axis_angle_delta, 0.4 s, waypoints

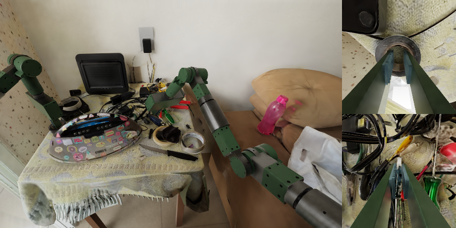R 745 80 18, 33 43 -84, 58 -80 -19, 9. L 647 496 20, 0 0 -100, -58 -82 0, 18. Base. Head 0 40. Camera 135 1 509, 77 0 -64, 1 -100 0

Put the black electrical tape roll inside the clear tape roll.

right position: -1.0 -0.7 1.6; rotation: -0.61 0.47 0.63 0.5; gripper: 0.0
left position: -0.2 0.4 2.6; rotation: 0.61 0.75 0.27 0.7; gripper: 2.3
base: 0.0 0.0 0.0
